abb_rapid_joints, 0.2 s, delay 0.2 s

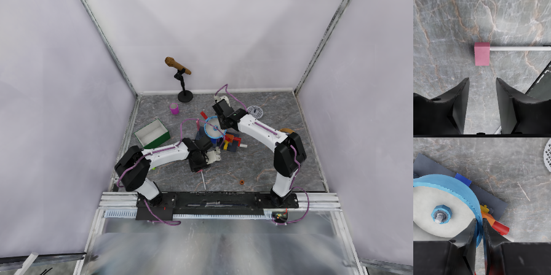R joints 40 103 87 -38 22 16, 371 -56 167, 65 8 -75, 25 -96 12, 8. L joints -51 89 54 -46 4 25, 166 102 58, 4 -17 -98, -97 -23 0, 35. Camera -173 0 971, 50 5 -87, 1 -100 -5
T_ROB_R: MoveAbsJ [40.2,103.2,87.0,-38.0,22.1,16.5], vmax, fine, tool0;
T_ROB_R: g_MoveTo 8.4;
T_ROB_L: MoveAbsJ [-51.2,89.2,54.4,-45.7,3.8,25.4], vmax, fine, tool0;
T_ROB_L: g_MoveTo 35.5;

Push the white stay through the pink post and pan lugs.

T_ROB_R: g_MoveTo 0.0;
T_ROB_L: MoveAbsJ [-51.6,93.6,49.8,-38.3,4.2,25.2], vmax, fine, tool0;
T_ROB_L: g_MoveTo 35.8;
